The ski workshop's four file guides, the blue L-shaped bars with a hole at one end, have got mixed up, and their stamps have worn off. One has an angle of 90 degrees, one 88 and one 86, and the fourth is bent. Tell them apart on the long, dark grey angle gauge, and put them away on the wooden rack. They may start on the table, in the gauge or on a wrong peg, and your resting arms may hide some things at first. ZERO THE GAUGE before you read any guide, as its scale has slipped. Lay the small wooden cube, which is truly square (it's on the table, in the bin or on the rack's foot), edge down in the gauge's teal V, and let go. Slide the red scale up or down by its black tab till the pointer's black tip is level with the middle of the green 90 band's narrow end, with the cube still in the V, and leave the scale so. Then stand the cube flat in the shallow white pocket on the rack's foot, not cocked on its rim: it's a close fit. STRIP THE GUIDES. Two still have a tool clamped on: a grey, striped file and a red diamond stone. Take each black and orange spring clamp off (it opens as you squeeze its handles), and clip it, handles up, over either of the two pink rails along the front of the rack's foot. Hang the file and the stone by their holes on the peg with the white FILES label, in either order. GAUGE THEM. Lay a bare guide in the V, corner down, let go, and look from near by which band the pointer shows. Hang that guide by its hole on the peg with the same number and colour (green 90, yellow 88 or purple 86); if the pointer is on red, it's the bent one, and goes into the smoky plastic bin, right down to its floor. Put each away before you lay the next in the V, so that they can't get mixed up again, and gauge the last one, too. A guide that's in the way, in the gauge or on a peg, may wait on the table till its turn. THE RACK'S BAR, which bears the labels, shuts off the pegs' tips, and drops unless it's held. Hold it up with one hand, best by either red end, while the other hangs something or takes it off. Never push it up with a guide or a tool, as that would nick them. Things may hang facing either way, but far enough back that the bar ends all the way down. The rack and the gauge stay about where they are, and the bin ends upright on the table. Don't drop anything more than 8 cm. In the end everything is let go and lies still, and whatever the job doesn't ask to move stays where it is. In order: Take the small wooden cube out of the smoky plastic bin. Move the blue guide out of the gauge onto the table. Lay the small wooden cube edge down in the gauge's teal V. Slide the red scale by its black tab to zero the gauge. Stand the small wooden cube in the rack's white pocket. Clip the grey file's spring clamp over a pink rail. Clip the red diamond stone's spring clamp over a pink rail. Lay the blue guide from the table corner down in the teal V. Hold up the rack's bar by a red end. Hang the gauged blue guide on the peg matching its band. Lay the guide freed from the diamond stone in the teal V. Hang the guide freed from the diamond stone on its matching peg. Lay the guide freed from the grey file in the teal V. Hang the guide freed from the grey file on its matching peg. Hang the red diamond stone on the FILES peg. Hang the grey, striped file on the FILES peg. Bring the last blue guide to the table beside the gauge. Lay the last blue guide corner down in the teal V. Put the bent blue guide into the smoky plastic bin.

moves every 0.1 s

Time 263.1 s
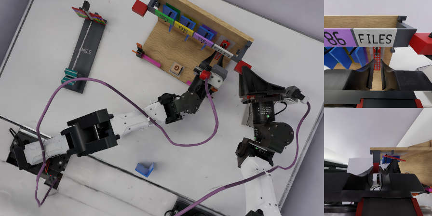C588 R556662282497499600500600501017 L547681298551488585586499449021

L500500500501500500514
L500500500500500500513
hold
hold
hold
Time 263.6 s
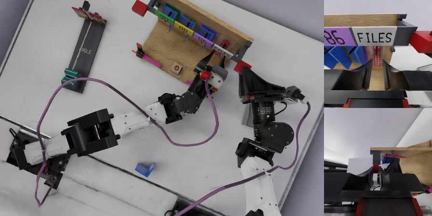C588 R556662282497499600500600501017 L547682298551488585586500449033

hold
hold
hold
hold
hold
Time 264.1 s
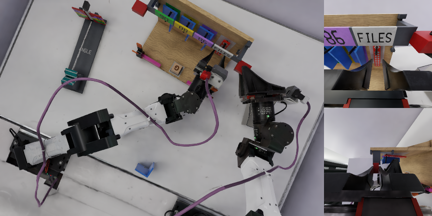C588 R556662282497499600500600501017 L547682298551488585586500449033

hold
hold
hold
hold
hold
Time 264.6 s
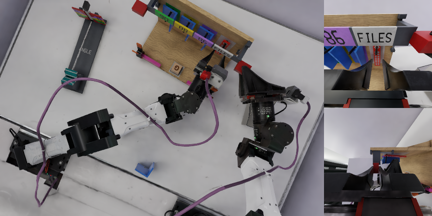C588 R556662282497499600500600501017 L547682298551488585586500449033

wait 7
L498495497
L496491493
L493488488
L489486482
L482483475499500500500
L478478466498501500500
L470483460491503505500
